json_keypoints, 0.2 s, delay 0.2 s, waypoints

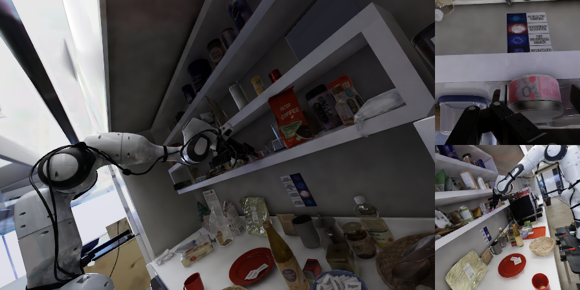R 726 -52 514, 70 -2 -72, 5 100 2, 72. Camera 141 -663 557, 58 81 10, 76 -49 -43
{"arm": {"points": [642.4, -49.5, 600.5, 723.8, -97.9, 513.7, 728.1, -6.1, 515.2]}}

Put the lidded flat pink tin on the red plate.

{"arm": {"points": [652.3, -52.6, 596.5, 734.8, -103.0, 511.6, 739.2, -10.4, 511.6]}}
